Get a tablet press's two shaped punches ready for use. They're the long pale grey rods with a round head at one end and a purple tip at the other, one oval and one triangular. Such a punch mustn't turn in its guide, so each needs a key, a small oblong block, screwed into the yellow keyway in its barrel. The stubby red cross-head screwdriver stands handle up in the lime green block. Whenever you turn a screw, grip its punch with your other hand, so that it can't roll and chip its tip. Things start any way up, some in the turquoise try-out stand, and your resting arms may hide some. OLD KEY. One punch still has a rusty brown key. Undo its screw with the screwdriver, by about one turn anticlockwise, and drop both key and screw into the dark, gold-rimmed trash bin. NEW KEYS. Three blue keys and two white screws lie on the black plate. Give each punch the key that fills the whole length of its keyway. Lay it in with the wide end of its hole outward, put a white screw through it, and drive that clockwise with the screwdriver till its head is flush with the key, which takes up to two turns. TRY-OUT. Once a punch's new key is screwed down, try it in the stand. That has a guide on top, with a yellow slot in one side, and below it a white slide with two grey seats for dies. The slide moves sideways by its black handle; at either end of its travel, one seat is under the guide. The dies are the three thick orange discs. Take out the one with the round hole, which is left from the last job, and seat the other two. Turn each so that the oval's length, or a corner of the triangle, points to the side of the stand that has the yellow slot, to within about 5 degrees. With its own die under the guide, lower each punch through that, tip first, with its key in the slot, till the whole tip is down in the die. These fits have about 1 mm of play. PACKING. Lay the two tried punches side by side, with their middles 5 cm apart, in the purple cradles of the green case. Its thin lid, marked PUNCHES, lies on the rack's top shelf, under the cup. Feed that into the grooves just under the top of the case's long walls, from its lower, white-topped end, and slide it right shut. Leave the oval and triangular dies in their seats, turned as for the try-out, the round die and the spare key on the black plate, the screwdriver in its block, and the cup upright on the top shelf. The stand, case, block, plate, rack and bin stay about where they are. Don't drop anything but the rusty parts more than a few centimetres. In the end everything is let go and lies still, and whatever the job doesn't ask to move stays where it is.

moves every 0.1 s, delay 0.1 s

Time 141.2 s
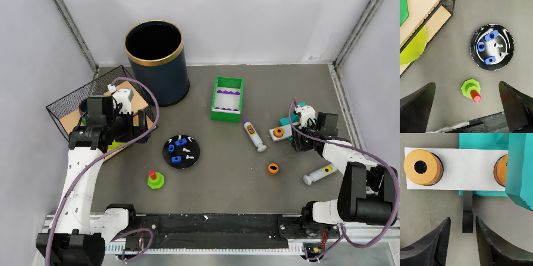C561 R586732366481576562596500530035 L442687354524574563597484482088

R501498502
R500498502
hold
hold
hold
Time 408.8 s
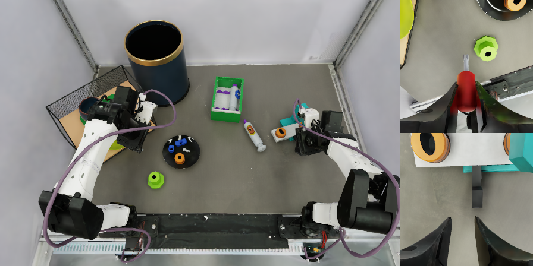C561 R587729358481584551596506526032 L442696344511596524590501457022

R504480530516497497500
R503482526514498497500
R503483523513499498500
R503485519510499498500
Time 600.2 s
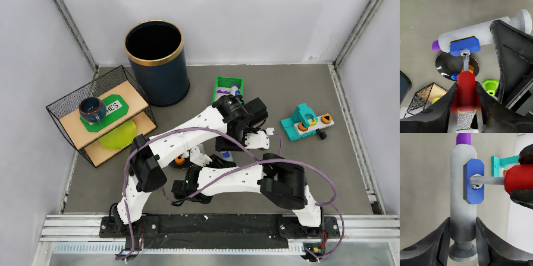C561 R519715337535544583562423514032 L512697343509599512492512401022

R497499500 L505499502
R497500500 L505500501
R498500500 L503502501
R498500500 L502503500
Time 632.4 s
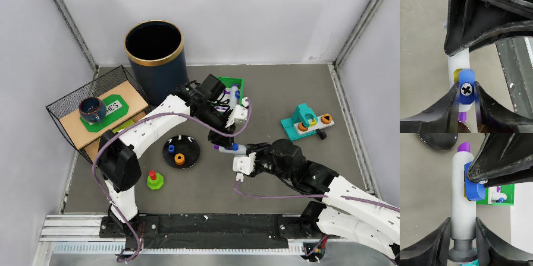C561 R529696340430548552506431572032 L521690341573561467472482406020

L502495507520493504490
L502495508516494502490
L503495509511495500490
L503495510506496499490
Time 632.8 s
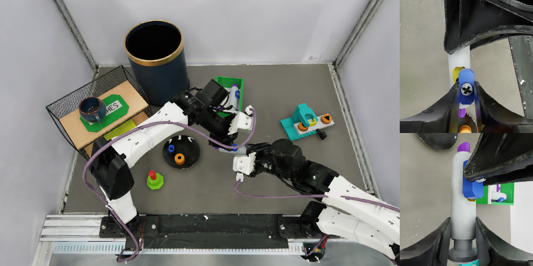C561 R529696340430548553507431572032 L521690340570568478476494403020

L503495509504497498490
L503494507504497498490
L503494507504497498490
L503494506503498498490
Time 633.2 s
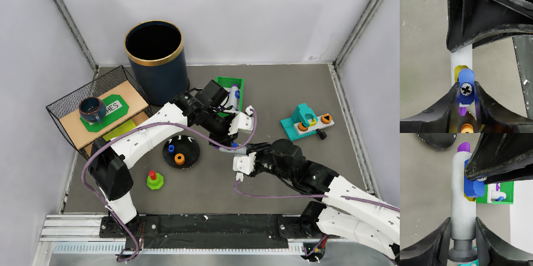C561 R529696340430548553507431572032 L521690342570568481477496403020

L503494503502499498490
L502495501
L501495500
L501496499
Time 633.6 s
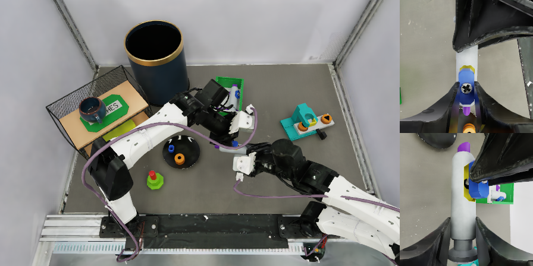C561 R529696340430548553507431572032 L521689343571568483479498402020

L500497499
hold
hold
hold
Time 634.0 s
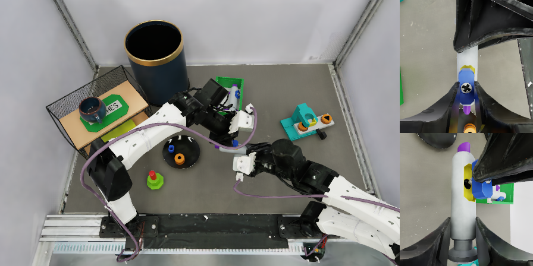C561 R529696340430548553507431572032 L521688343572568484479499402020

L501503499499500498490
L502505498499500496490
L502507498499500496490
L502507498498500497490
L503505499498501497490
L503507499498501498490
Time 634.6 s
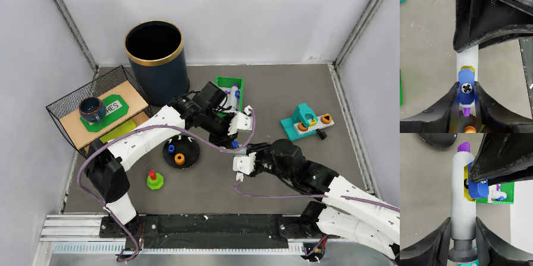C561 R529696340430548553507431572032 L521690343573566485480500402020

L502507498
L501506498
L500505498
L500505498
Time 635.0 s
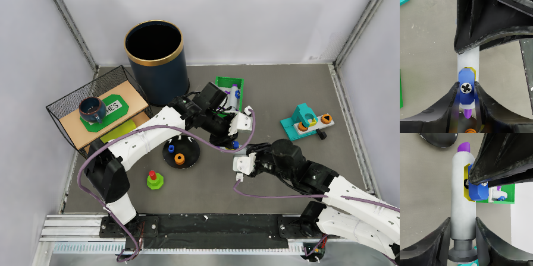C561 R529696340431549553506431572032 L522691342574565484479500402020

L500505498
R498499501 L499504499
R498498501 L499503499
R498498501 L499503499
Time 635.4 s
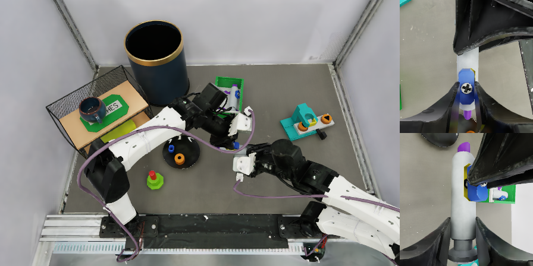C561 R530697340431549553506431572032 L522691342575565484479500402020

R498498501 L499502498
R498498501 L499502499
R498498501 L499502499
R498497501 L499502499
R499498501 L500502498
R499498501 L500502498
R499497501 L500502499
R499497501 L499502499
R499498501
R499498500 L499500498
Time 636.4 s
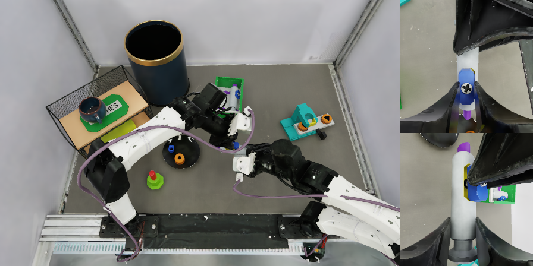C561 R529697340431549553506431572032 L522691342575565483479499402020

R499498500 L498498497
R499498500 L497497496
R499498500 L497497496
R499498500 L497497496
R499498500 L497496496
R499498501 L497496496
R500498501 L497495496
R500498501 L497495496
R500498501 L497495496
R500498501 L498497497
L499499498
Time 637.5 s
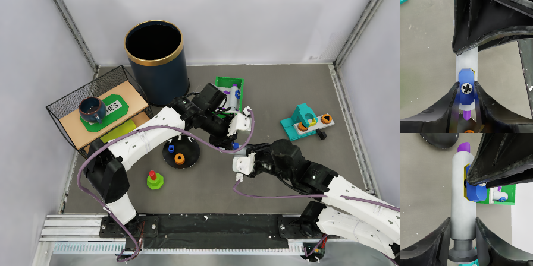C561 R529696340429548552507431572032 L521691342574565483479498402020

R502501500 L501500499
R502501500 L502502500
R502501500 L502502500
R502501500 L502502500
R502501500 L502502500
R502501500 L502502499
R502501500 L502502499
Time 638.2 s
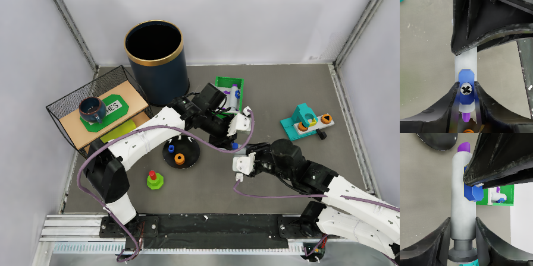C561 R529696340429548552507431572032 L521692342574565483479498402020

L501501500
hold
hold
hold
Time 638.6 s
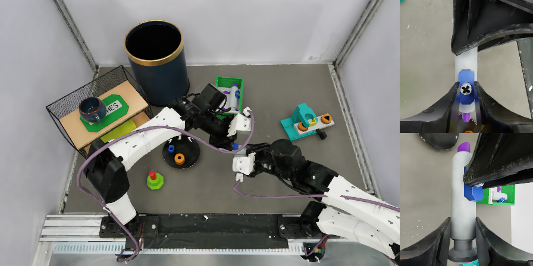C561 R529696340430548552506431572032 L522692342574565482479498402020

L500500500501500500514
L500500500501500500510
L500499500501500500509
L500497502
L500497502
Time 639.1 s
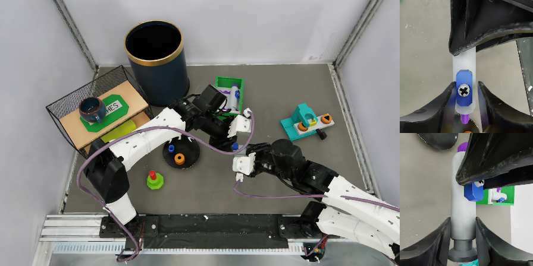C561 R529696340430548553507431572032 L522693341574565482478498402030

L500497502
L500497502
L500497502
L500497502
L500497502
L500498502
L500498502
L501498501
L501498501
L501498501
L501498501
L501498501
L501498501
L501498501
L496482501
L491467501501499501500
L477468498502497506500
L461480495502495511500
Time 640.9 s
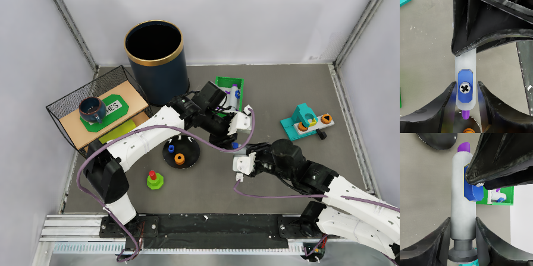C561 R529696340430548553507431572032 L522684342575564485479501402030

L448498490501494517500
L443512490501494520505
L442521492501493522505
L441528493501493523500
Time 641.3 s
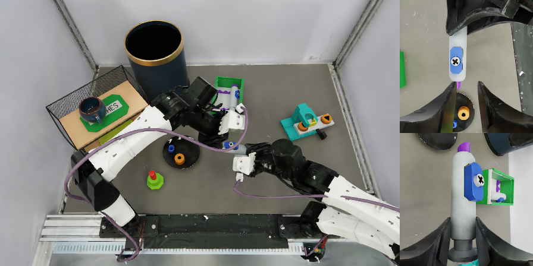C561 R529696340430548553507431572032 L509680339568573492484504401034

L453529495500495519500
L454531495500496519500
L454532496500497519500
L448535494500496521500
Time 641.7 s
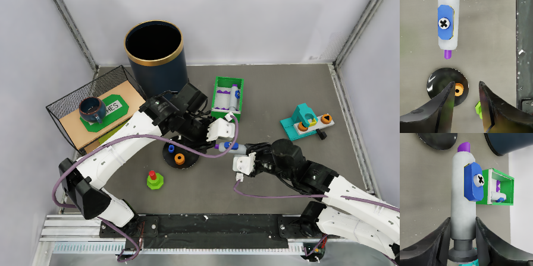C561 R529696340430548553507431572032 L497685337557582497488504401034

L456529495499497518500
L456529495500498518500
L455531495499498518500
L449537493499498520500
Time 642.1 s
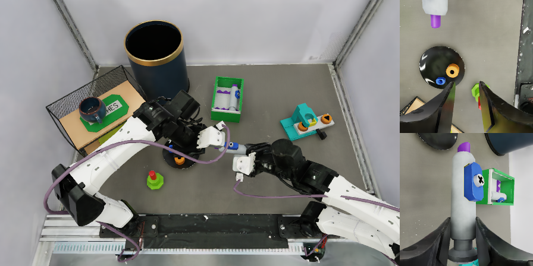C561 R529696340430548553507431572032 L487690335546589501490506401034

L457531494498498518500
L457529494499499518507
L456529494499500518507
L449535491498500520505
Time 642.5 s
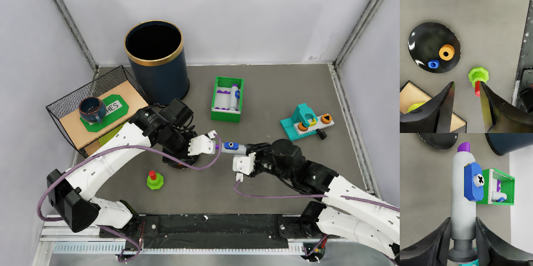C561 R529696340430548552506431572032 L476697334534594503492506401040

L456529492497500518500
L456528492497501518500
L456527492497501518500
L453529490496501519500
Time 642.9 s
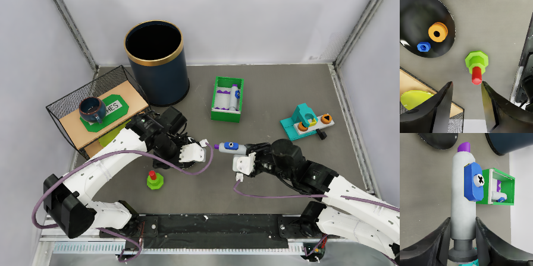C561 R529696340430548552506431572032 L466703332522598504492506401040

L455525490496501518500
L467519492496502515500
L473520492496502512500
L477521492495502511500
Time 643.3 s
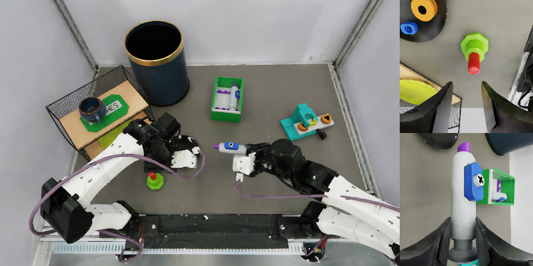C561 R529696340430548552506431572032 L458707332511599505491506401040

L478522492495501510500
L481520495496500508500
L484518497497500507500
L485518497497501507500
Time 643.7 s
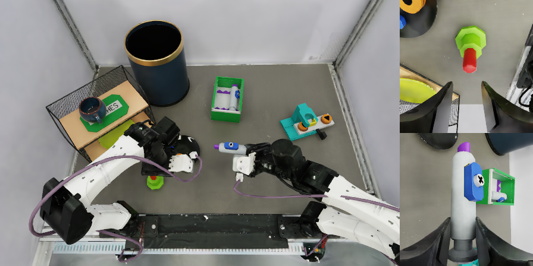C561 R529696340430548552506431572032 L454711330506600503490504401040

L485517496496501507500
L485517495496501507500
L486516495496500506500
L488514495496500505500
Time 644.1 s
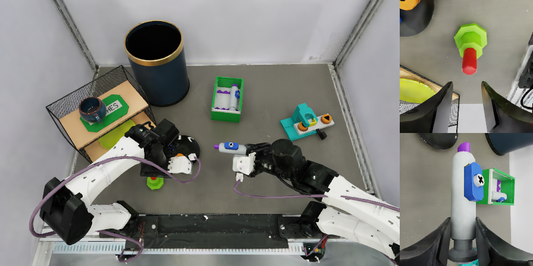C561 R529696340430548552506431572032 L452714330504600504490504401040

L489511496496500505500
L490509496496501505500
L490509495496501505500
L490509495496501505500
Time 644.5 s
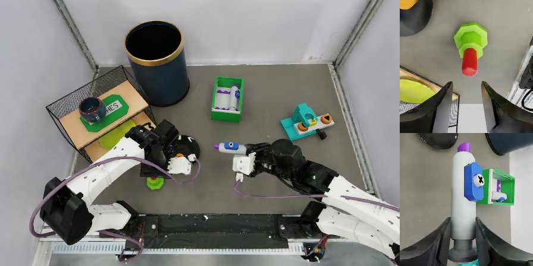C561 R529696340430548552506431572032 L452714330503600504490504401040

L491508495496500504500
L493506496497500503500
L496504497497500502500
L498502498
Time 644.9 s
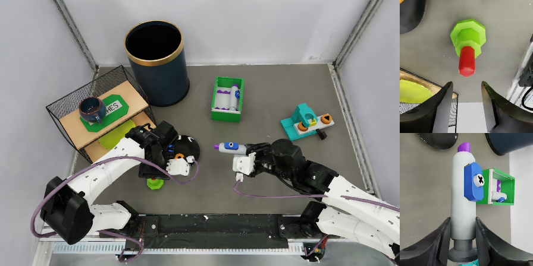C561 R529696340430548552506431572032 L450716330501600502489502401040

L499501498
hold
hold
hold
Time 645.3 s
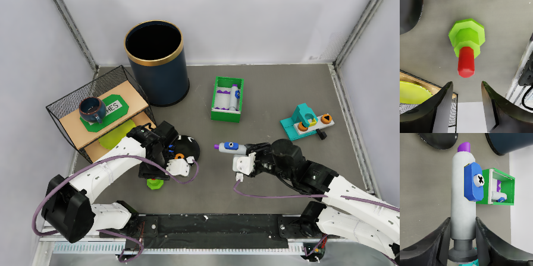C561 R529696340430548552506431572032 L450716330500600501489501401040

L501507500
L501514500
L501520500500499500500
L503520502
L505517506502498498500
L505511507503498498500
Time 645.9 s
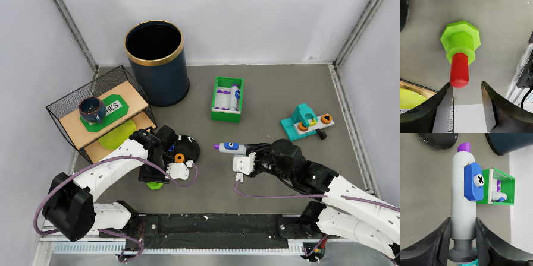C561 R529696340430548552506431572032 L449722328498600498489497401040

L505509506503498498500
L505508505503498498500
L504510504502498499500
L504511504
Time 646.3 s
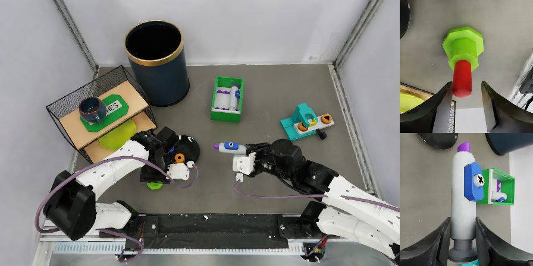C561 R529696340430548552506431572032 L449724329499600499489499401040

L504511504
L504508504502498499500
L503505504502498498500
L503502504502498498500
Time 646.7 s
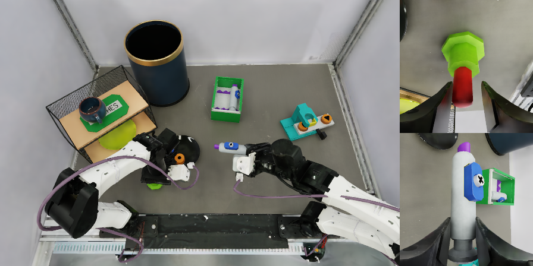C561 R529696340430548552506431572032 L449727329499600499489499401040

L503502503
L503501502
L503501502
L503501502
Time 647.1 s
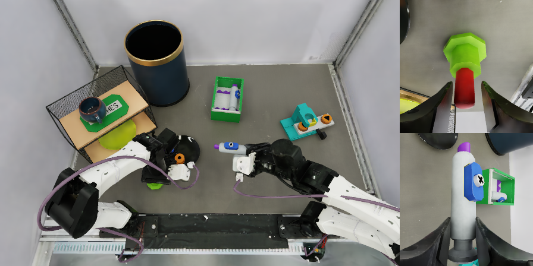C561 R529696340430548552506431572032 L449727329499600500490499401040

L502501501
hold
hold
L501500499500500500460
